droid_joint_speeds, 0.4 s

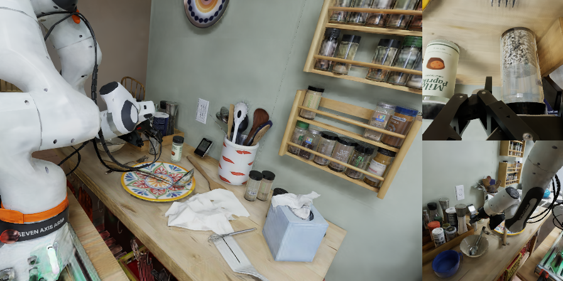R joints -85 -35 125 -147 3 207 38, 494 322 72, 69 15 -71, -23 97 -1, 63. Camera -80 -530 508, 69 62 -37, 71 -68 17

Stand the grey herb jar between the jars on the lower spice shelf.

[0.02, -0.02, -0.03, 0.00, -0.05, -0.01, 0.06, 0.92]
